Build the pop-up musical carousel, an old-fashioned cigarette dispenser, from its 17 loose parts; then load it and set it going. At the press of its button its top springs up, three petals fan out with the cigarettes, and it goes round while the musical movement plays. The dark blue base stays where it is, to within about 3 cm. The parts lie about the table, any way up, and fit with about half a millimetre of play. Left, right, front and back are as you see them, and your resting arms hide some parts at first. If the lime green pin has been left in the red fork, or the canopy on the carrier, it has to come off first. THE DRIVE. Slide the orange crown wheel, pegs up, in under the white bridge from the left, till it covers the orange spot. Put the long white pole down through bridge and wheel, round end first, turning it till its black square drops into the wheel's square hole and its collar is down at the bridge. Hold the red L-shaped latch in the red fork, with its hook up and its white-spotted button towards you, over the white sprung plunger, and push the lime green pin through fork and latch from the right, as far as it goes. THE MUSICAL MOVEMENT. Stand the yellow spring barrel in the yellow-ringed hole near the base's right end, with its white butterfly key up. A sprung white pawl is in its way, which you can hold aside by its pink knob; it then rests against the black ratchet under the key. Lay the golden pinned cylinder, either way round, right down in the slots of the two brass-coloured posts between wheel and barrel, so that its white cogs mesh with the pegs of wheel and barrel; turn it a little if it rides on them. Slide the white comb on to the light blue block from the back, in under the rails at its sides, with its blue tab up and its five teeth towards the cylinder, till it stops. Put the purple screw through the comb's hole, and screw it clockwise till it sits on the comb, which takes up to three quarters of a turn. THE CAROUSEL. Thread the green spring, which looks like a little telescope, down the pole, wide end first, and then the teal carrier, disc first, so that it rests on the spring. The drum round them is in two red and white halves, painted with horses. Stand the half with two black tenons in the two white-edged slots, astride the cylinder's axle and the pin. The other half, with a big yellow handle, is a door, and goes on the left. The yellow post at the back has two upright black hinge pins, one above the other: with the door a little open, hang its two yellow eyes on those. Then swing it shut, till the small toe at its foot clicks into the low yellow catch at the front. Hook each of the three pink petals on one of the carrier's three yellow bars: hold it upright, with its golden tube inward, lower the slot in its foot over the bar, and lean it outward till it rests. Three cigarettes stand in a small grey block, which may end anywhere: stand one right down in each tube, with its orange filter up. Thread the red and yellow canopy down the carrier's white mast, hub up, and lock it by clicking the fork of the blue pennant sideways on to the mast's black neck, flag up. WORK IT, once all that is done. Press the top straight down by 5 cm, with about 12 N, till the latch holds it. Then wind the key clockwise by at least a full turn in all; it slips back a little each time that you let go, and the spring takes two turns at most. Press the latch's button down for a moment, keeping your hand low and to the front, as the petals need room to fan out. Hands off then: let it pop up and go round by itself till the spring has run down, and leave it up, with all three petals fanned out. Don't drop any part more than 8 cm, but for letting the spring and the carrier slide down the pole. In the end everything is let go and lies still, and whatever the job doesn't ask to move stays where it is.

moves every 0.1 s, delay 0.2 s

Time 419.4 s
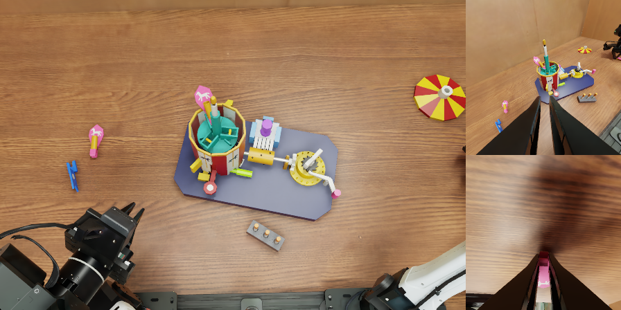C571 R638718299503598482599500516013 L468647279550537578576524440014

R511465512506500494490 L485527538475473486500
R505467518509504495490 L489525541480473489500
R497470523511509496490 L499519541487478492500
R490472527512513497490 L507515540490480492500
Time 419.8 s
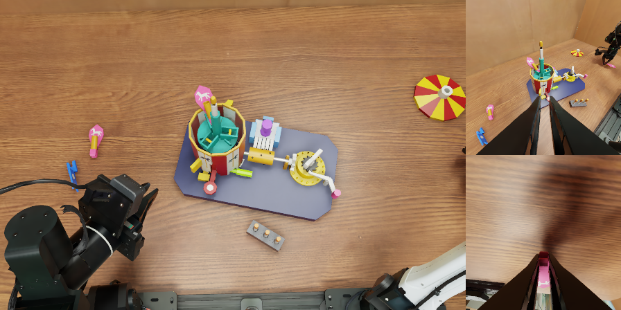C571 R637714298501598480599502516013 L471650289550545574583501444014

R493476524511511497490 L499515529491482495500
R489477526511512498490 L504514525493483495500
R486478526511514500490 L513508525497485494500
R482478527512516501490 L522508528498486492500
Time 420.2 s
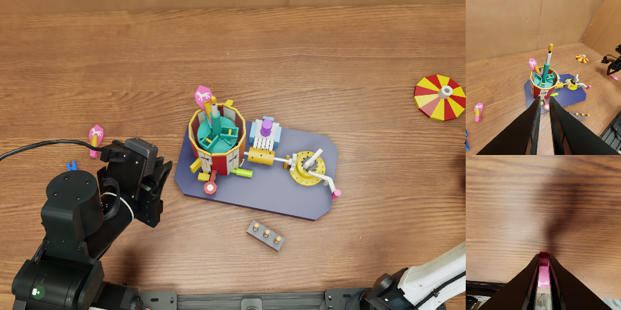C571 R634711301498599484600503506013 L476651299547547575587491452014

R487479524511513500490 L510513520496486495500
R486479523511514500490 L511513517497486494506
R482480522510515502490 L519509517499487492506
R477480524510516503490 L527506518500488490500
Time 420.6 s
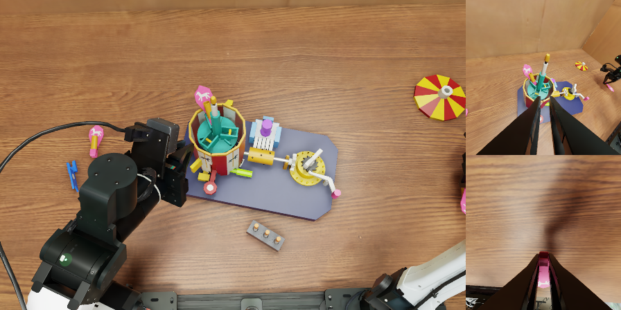C571 R629710305494599490600505493013 L485651306546545577589484456016

R482482519509513502490 L514510513498489494500
R480483517508513503490 L515512511497488493500
R478484516507515505490 L522508510500489491500
R474484518507516506490 L531508510500490489500
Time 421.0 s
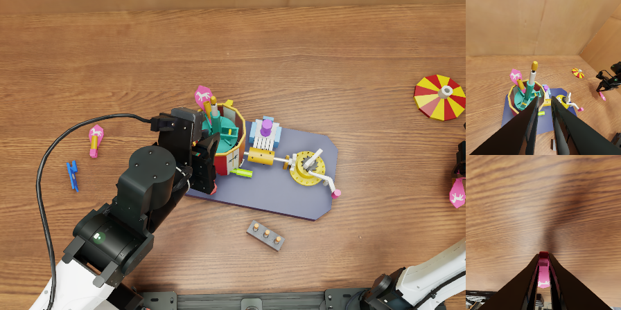C571 R625708310490599496598509481013 L496651311547541578588476460019

R479485515507513504490 L516511507498490493500
R478484514506513505490 L516513506498489493506
R477483515506514505490 L522510506500490491506
R473482517507516507490 L531513505499490490500
